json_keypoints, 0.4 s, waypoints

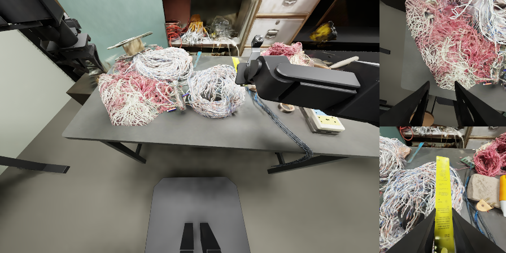R 627 -191 115, 75 -3 -66, -3 -100 0, 28. L 609 381 175, 16 2 -99, 21 -98 1, 49. Base. Camera 219 27 396, 51 1 -86, -1 -100 -1
{"right": {"points": [537.1, -187.7, 194.3, 627.7, -167.2, 114.7, 626.0, -215.2, 114.9]}, "left": {"points": [589.6, 378.9, 293.1, 616.2, 347.6, 175.2, 601.8, 415.0, 174.3]}, "base": [0.0, 0.0, 0.000]}

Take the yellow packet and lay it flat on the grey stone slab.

{"right": {"points": [539.7, -225.7, 198.3, 631.9, -213.5, 119.4, 627.4, -256.6, 119.4]}, "left": {"points": [581.9, 392.8, 292.7, 608.7, 361.2, 174.8, 594.1, 429.5, 173.8]}, "base": [0.0, 0.0, 0.001]}
